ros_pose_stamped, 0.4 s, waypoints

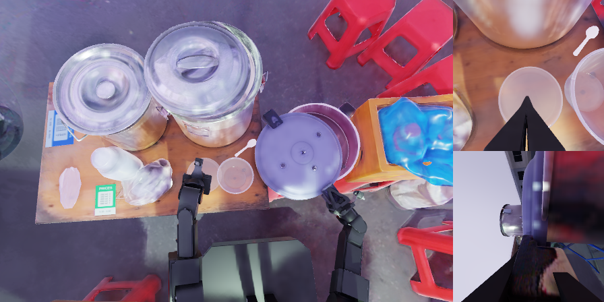R 414 -263 24, 83 54 14, 10 10 -99, 29. L 516 226 52, 55 -15 -82, -27 -96 0, 0. Camera 358 131 1068, 23 -1 -97, -8 -100 -1
right_pose: {position: {x: 0.4141, y: -0.2631, z: 0.0240}, orientation: {x: -0.572, y: 0.320, z: -0.350, w: 0.670}}
right_gripper: {position: 0.0288}
left_pose: {position: {x: 0.5159, y: 0.2258, z: 0.0520}, orientation: {x: 0.946, y: -0.128, z: 0.295, w: 0.040}}
left_gripper: {position: 0.0000}

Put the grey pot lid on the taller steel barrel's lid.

right_pose: {position: {x: 0.4268, y: -0.2647, z: 0.0686}, orientation: {x: -0.500, y: 0.293, z: -0.409, w: 0.705}}
right_gripper: {position: 0.0000}
left_pose: {position: {x: 0.5159, y: 0.2257, z: 0.0520}, orientation: {x: 0.946, y: -0.128, z: 0.295, w: 0.040}}
